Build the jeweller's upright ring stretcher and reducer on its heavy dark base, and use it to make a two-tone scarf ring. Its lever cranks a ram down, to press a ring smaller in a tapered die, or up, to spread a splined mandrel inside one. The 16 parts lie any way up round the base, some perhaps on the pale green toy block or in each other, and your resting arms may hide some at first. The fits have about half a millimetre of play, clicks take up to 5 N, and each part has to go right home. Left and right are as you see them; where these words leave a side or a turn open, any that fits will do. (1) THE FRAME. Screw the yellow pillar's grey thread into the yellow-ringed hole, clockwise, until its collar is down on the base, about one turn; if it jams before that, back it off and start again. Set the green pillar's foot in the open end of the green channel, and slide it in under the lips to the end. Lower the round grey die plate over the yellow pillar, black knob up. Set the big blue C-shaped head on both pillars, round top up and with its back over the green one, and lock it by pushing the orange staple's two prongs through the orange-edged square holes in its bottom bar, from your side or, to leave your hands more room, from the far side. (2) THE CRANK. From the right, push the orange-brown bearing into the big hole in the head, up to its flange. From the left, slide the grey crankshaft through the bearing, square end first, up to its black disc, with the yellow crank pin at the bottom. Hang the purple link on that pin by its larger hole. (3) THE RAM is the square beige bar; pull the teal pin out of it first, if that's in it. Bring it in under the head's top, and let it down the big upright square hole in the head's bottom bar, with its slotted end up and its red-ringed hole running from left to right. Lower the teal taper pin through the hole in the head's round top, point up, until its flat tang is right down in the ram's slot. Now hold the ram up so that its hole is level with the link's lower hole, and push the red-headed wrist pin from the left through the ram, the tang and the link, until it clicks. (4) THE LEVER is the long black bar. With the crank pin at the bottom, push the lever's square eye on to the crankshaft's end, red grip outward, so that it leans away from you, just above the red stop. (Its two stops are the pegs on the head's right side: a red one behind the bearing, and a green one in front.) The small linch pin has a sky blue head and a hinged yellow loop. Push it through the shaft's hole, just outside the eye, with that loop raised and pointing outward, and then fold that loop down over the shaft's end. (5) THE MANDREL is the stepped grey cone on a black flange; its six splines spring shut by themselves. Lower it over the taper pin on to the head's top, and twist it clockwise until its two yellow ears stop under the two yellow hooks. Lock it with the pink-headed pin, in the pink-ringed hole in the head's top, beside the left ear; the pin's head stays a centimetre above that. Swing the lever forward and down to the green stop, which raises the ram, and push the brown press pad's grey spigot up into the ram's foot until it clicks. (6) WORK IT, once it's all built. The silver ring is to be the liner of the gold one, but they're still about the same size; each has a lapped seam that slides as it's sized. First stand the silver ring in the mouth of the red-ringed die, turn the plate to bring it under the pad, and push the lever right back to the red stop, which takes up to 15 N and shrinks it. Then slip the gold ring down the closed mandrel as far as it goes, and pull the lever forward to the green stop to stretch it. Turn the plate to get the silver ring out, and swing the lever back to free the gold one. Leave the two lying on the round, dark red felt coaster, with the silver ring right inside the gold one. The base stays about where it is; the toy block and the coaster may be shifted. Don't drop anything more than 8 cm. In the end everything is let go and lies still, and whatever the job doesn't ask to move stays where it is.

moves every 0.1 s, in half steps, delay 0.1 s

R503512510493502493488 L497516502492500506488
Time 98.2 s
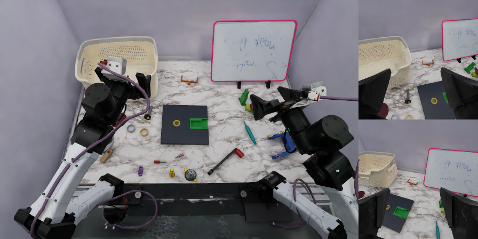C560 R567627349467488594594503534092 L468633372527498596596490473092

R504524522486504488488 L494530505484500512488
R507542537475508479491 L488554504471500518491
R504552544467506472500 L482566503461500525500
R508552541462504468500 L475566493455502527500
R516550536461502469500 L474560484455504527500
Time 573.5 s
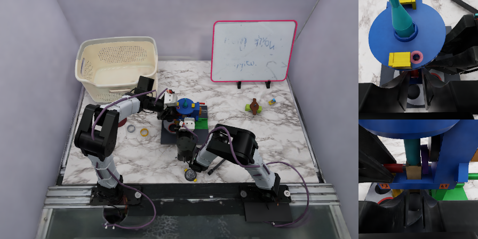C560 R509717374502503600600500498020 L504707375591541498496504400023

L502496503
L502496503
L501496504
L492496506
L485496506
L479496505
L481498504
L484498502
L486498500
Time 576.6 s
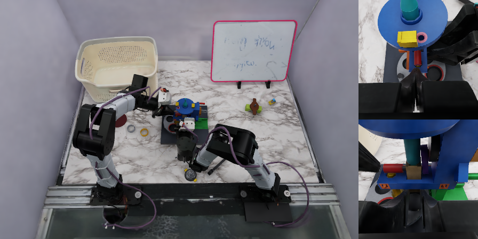C560 R509717374502503600600500498020 L498707376592540499497505400000

hold
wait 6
L506498498
L514500495501502502500
L518502497
L520502500
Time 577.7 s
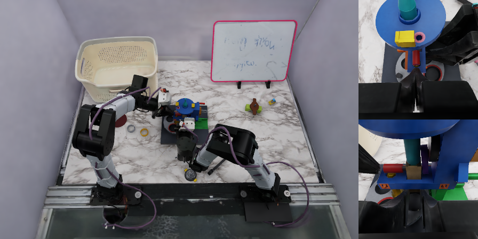C560 R509717374502503600600500498020 L499706376592540498496504400000

L518502504
L517502507
L523502505
L528500505
L527498503506504498500
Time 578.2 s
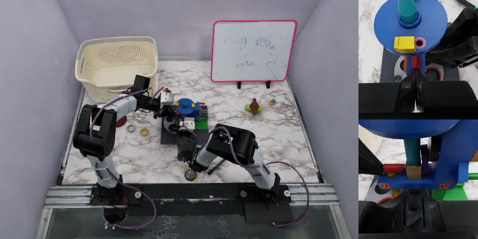C560 R509717374502503600600500498020 L500707376591542500499502400000

L527498503506504498500
L526498501508506497500
L526498501508506497500
L526498501509508496500
L526498501509508496500
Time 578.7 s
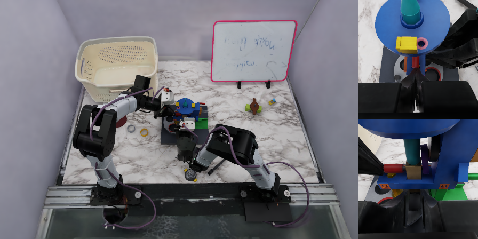C560 R509717374502503600600500498020 L500707376591542500500501400000

L526498501509508496500
L526498501509508496500
L524498503509508496500
L524496503509508496500
L524496503509508496500
L524498503509508496500
L524496503509508496500
L517498503508506497500
L511498502506504498500
L505498504504502499500
L500498503
L494500502502500499500
L490500503500500500500
L490500503
L492500503
L494500502
L494500502
L492500503
L492500503
L496500501
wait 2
L497498502
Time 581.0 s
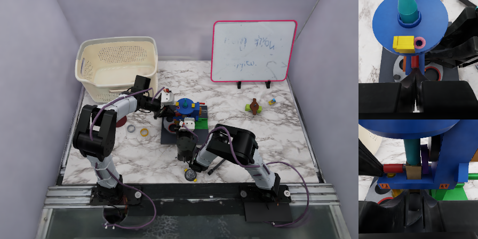C560 R509717374502503600600500498020 L500707375590543500499502400000

L498496504
L498496504
L499496506
L501496504
L501496504
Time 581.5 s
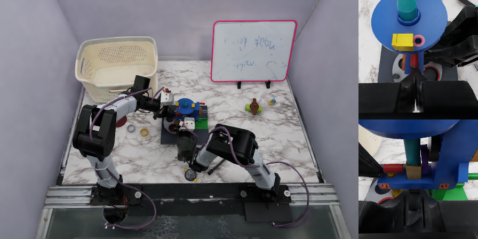C560 R509717374502503600600500498020 L499707375590543500499501400000

L501496504
hold
hold
hold
L500504500
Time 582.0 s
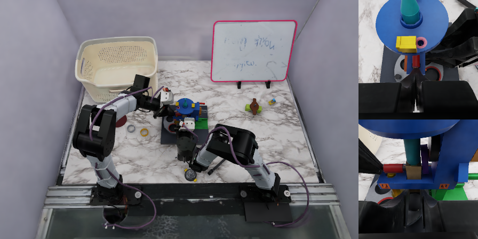C560 R509717374502503600600500498020 L499707376591542500499502400000

R499498498501500502500 L502504499
R496498498502500503500
R496496498
R500496500
R500496503
R500494503
R501494502
R501494502500502500500
R501494502
R501494502
R500494500
R500494500
R500496500
R501496502
R501496502
R501496502
R500496500
R500496500
R500496500
R501496502
R501496502
R501496502 L493500500
R500496500 L490498503
R500496500 L500498500
R500496500 L506498498
R501496502 L509498499
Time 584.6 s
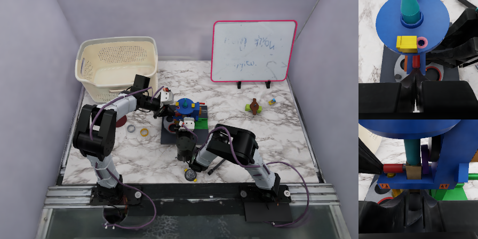C560 R509717374502503600600500498020 L499707376591542500499501400000

R500496500 L512498499
R500496500 L516498501
R500496500 L516498501
R501496502 L520500500
L524498500
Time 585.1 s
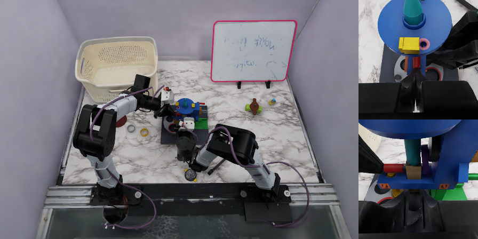C560 R509717374502503600600500498020 L500707376591542501501499400000

R500496500 L526498499
R499496498 L526498499504504499500
R499496498 L523498498507506500500
L523496498509506499500
L523496498509508499500
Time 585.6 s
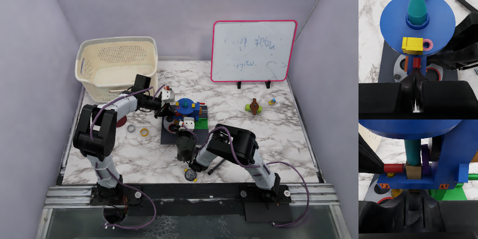C560 R509717374502503600600499498020 L500707377590543502503497400000

L523496498509508499500
L523496498509508499500
L525496497509508499500
L525496497509508499500
L523496498509508499500
L523496498509508499500
L525496497509508499500
L525496497509508499500
L523496498509508499500
L517496500506506498500
L512498499506504498500
L506498501504504499500
L501498502503502500500
L494500502
L490500503500500500500
L491500501
L494500499
L496500501
L497500500
L497498500
L497498500
L497498500
L497496500
L497496502
L497494502
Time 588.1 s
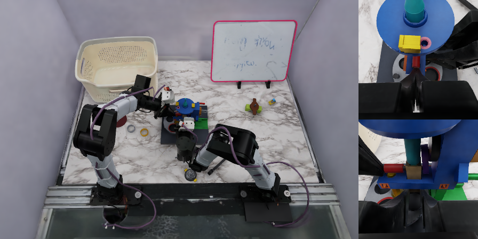C560 R509717374502503600600499498020 L500708376590544501502497400000

L500494503
L500494503
L502496503
L501496502
L501496502
hold
R502500499
R503502498500500497500
R503504498
R504504499
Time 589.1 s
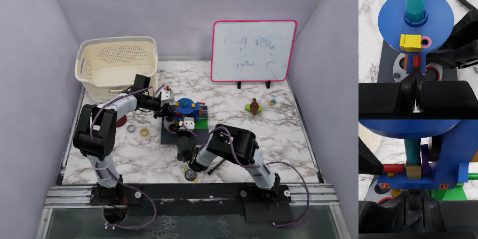C560 R509717374502503600600500498020 L499707376590543501502497400000

R504506499
R503508500
R501508502500500500500
R501508502
R501508502
R498508501
R500508500
R498506501
R498506501
R498506501
R497506500
R497506500
R497506500
R498506501
R498506501
R498506501
R498506501
R497506500 L497496502
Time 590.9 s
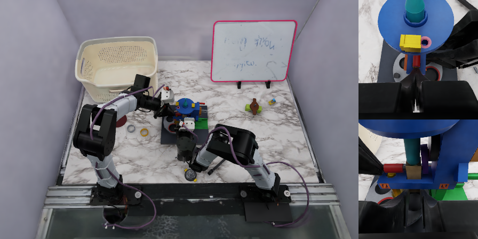C560 R509717374502503600600501498020 L499707376590543501502497400000

R499506498 L494494502
R499506498 L503494500
R500506500 L509496496
R500504500 L513498493
R500504500 L517500493
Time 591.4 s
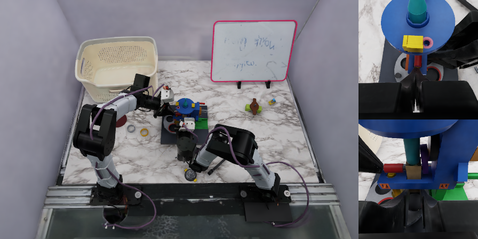C560 R509717374502503600600501498020 L499706377590543502503498400000

R500504500 L520500493
R500504500 L517502493
R500506500 L521502492
R499504498 L526504491
R500504500 L526504491
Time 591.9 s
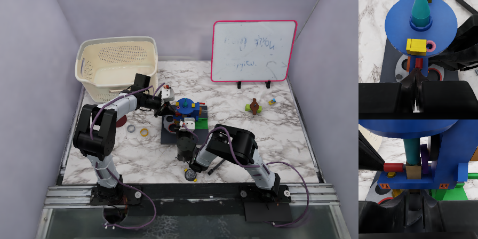C560 R509717374502503600600501498020 L500706378590543502504496400000

R500504500 L526502491
R498504501 L525502490504504502500
R497504500 L525502490504506502500
R497504500 L525502490506506501500
R497504500 L525502490506506501500
